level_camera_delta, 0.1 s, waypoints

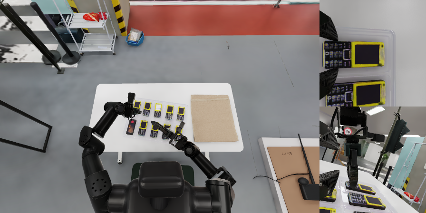R -70 1120 391, -79 1 61, 24 93 29, 41. L -219 1225 514, 6 94 33, 99 -1 -16, 55. Camera 1243, -1 91 42, 100 2 0

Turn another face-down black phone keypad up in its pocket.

R500500500501500501501 L499500501500499501509
